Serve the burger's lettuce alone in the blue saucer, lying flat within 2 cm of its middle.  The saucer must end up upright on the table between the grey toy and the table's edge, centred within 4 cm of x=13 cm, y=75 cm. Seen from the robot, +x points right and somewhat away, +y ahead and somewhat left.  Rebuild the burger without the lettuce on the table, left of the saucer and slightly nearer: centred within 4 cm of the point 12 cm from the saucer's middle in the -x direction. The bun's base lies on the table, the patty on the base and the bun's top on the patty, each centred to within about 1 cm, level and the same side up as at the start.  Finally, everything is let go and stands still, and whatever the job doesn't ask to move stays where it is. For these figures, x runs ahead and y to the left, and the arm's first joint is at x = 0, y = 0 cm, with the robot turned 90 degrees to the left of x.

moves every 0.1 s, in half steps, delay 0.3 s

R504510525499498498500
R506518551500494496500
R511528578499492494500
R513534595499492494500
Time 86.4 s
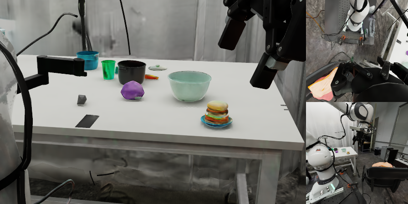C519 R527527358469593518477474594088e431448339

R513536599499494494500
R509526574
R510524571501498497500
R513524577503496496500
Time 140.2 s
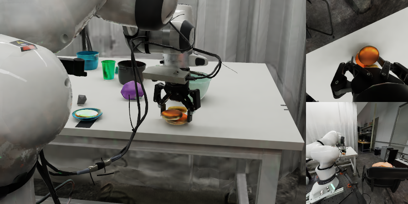C519 R519610526499600500414500551088e487506418

R504498498
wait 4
R499498498500500500460
R499498498500500500460
R499498498500500500460
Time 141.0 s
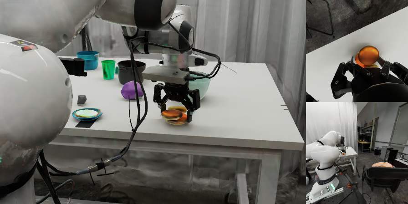C519 R519610526500600500414500552088e487506418

R499498498500500500460
R499500498500500500460
R499500498501500502460
R499500498501500502460
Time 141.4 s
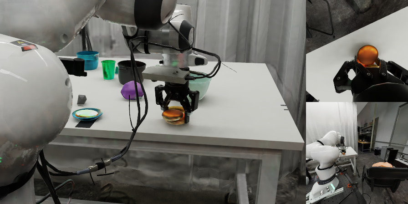C519 R520610527500600500414500551068e487506418

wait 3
R496500497
R487498489
R478496480
R471496470
R465494462
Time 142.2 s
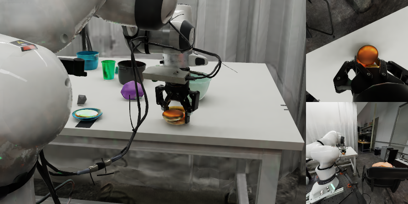C519 R520610527500600500414500552068e487505418

R462490461
R462486461
R458480467
R460474475
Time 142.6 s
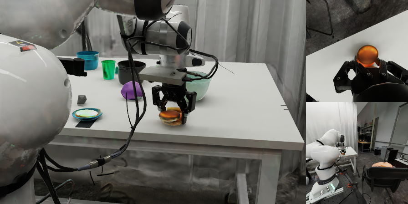C519 R517610524500600501414499551068e487500416

R466472482
R475476486
R479480490
R483482493
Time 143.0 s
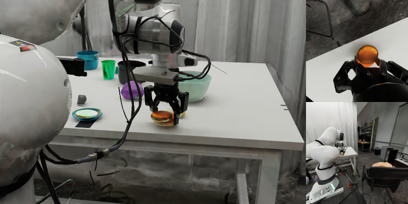C519 R510609521499600500414499551068e485494414

R483484498
R484484499
R484484499
R485484501
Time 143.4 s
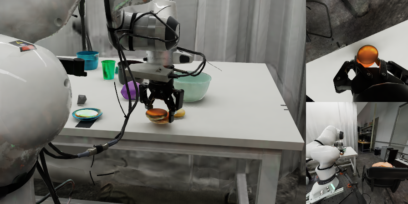C519 R507606519499600500414499551068e484491413

R489486501
R495488503
R499490503
R499492503
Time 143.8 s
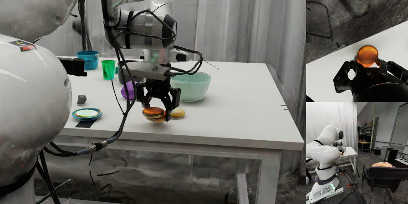C519 R505605519499600500414499551068e484489413

R499494503
R499494503
R501494502
R501494502
R504498500
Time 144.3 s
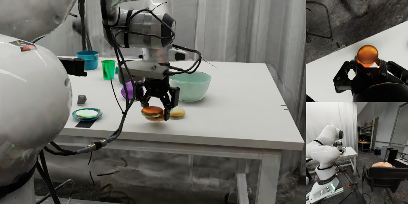C519 R504604519499600500414499551068e483489412

R504500498
R504502498
hold
hold
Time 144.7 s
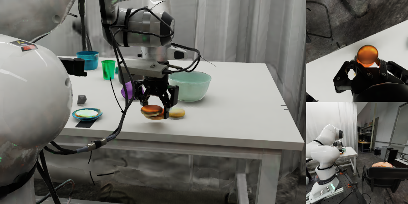C519 R504604520499600501414499551068e483488412

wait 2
R477498503498498501490
R454498506498494501490
R427496506498492501490
R409494506498490501490
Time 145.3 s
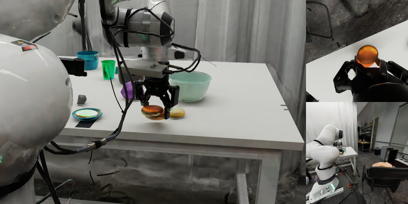C519 R504604519500600500414500551068e483488412

R411492506500490500490
R411490506500490500490
R413490506500490500490
R418492506500490500490
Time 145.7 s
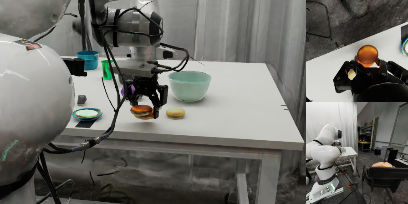C519 R494604521500600500412500548068e479488414

R416494507500490500490
R412496507500488500490
R416496507500488500490
R414496508500488500490
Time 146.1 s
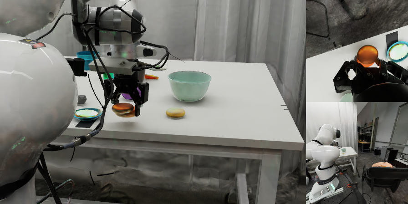C519 R482603522500600500410500544068e475487414

R413496506501490502490
R418498506501490502490
R416498507500490500490
R413498511500490500490
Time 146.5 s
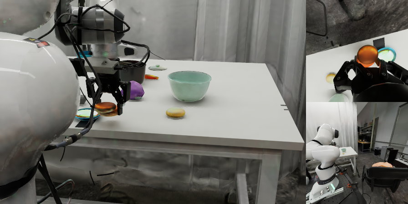C519 R467603524500600500407500538068e469486416

R416500512500490500490
R414500513500490500490
R413500515499490503490
R418502520499490503490
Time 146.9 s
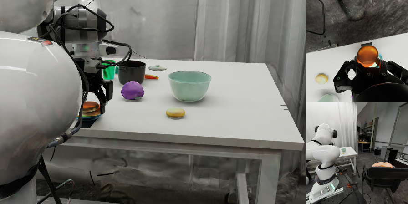C519 R453602524501600500405500532068e465486416

R415502523499490503490
R414504524498490501490
R416508525498490501490
R422514527498490501490
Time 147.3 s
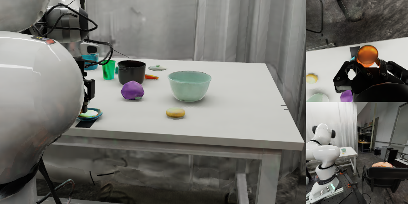C519 R440601524500600501404500527068e460486417

R431520527496492502490
R444522527496494502490
R461520525
R478526523
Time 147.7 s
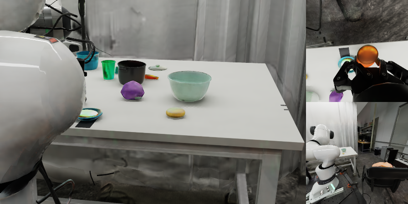C519 R427601525501600501402501521068e454489419

R489530522
R494532519
R494532519
R491530518
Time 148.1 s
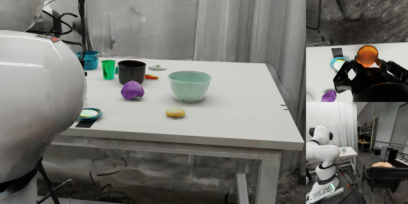C519 R421603526501600500402501519068e451492420

R491522518
R494520519
R496520518
R497520520
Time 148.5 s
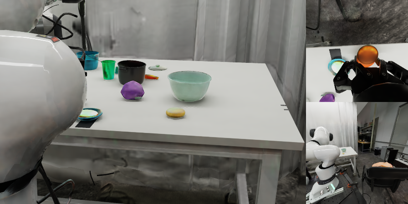C519 R420607526501600499402501519068e451494421

R497522520
R497518520
R497516520
R497512520
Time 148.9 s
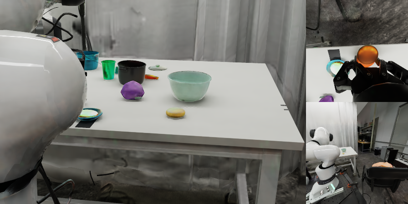C519 R420609526501600499402501519068e451496422

R495510521
R495510521
R496508518
R497508513
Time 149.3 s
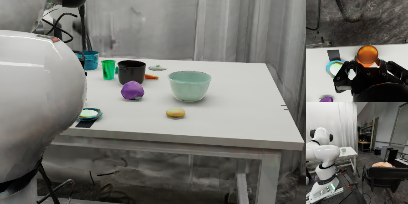C519 R420609526501600499402501519068e451496422

R498508505
R500508500
R501508497
R500508496
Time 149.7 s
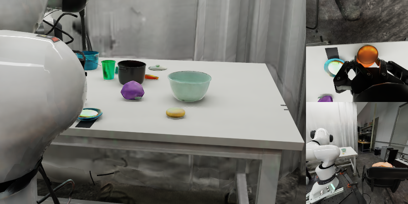C519 R419610529500600500402500519068e451498423

R502508495
R501508493
R501508493
R501508493498500501514
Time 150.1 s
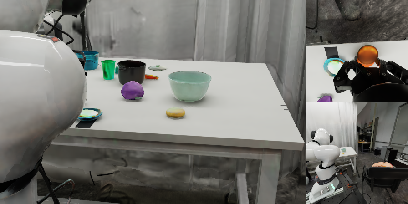C519 R419610530500600500402500519068e451499423

R501508493498500501514
R501506493498500501514
R502504495500500500507
R502494499
